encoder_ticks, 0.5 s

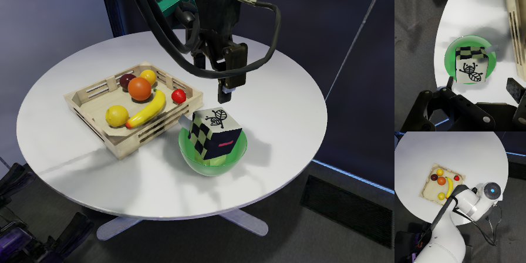R joints -25 19 -2 -115 2 136 3, 549 -277 216, 3 0 -100, 52 85 1, 88. Camera 246 -438 444, 60 38 -70, 54 -84 1
1766,2263,2021,742,2075,3594,2087,88

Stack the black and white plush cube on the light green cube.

1768,2247,2016,725,2067,3576,2090,88
